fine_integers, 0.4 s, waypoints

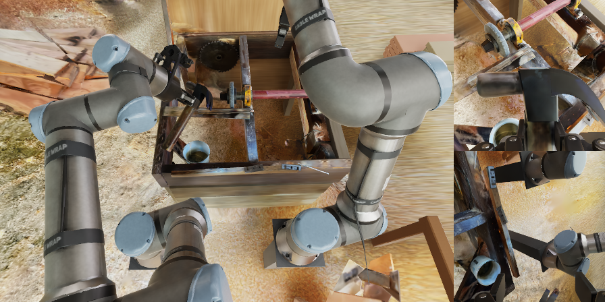R 461 -164 450, -62 26 -74, -73 17 66, 73. L 368 92 322, 29 -40 -87, -62 -77 15, 30. Camera -134 -18 924, 48 1 -88, -1 -100 -2
46085,-16374,45050,15952,-21008,-8738,7314,36784,9226,32171,26367,-8717,5996,2999

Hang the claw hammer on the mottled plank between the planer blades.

46104,-16369,45040,15950,-21005,-8739,7360,30965,5453,31090,25807,-7727,6782,25
